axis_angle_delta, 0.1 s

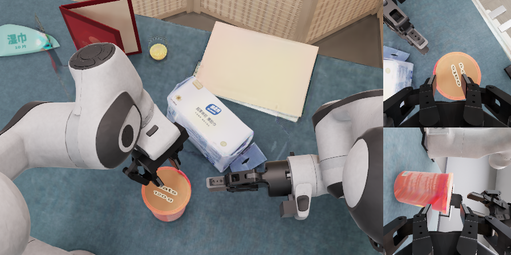R 257 -8 130, -28 95 -13, -12 9 99, 45. L 246 95 191, -18 -32 -93, -87 50 0, 40. Camera 21 -9 1005, 37 9 -92, 22 -97 0

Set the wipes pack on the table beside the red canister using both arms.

right position: 0.7 -1.3 0.4; rotation: -0.68 -0.73 0.05 8.9; gripper: 5.0
left position: 3.1 0.8 -0.6; rotation: 0.68 0.00 -0.74 0.7; gripper: 5.0
